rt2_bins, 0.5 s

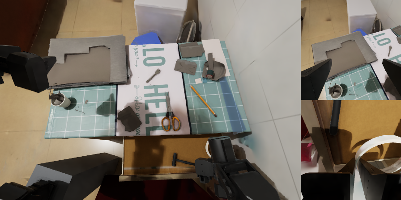R 255 -263 -39, 22 -28 -93, 95 29 14, 3. L 353 306 273, 76 0 -66, -2 -100 -2, 86. Camera 242 5 519, 30 9 -95, 26 -96 0

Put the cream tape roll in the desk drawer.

0 128 128 107 128 128 128 255 128 128 128 128 128 128 0
